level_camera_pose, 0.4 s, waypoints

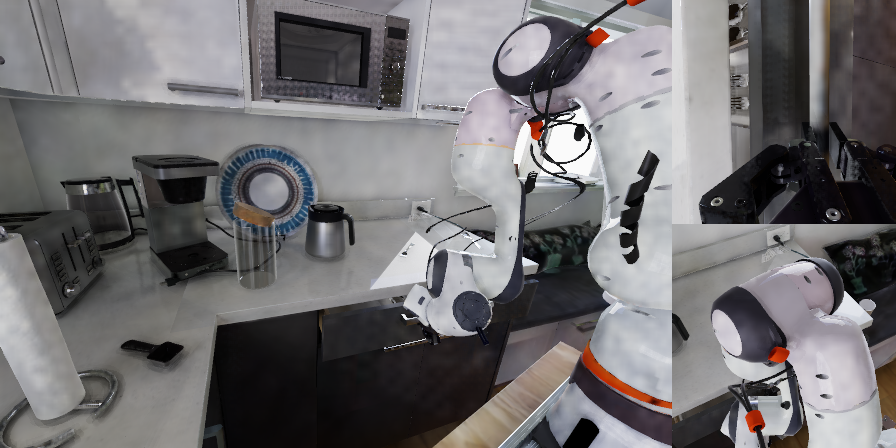R 273 517 666, 5 65 76, 20 73 -65, 18. Camera 437, 1 32 95, 100 -4 0
R568629416505565576520573435018

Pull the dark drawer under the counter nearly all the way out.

R575629396518576562526557422000
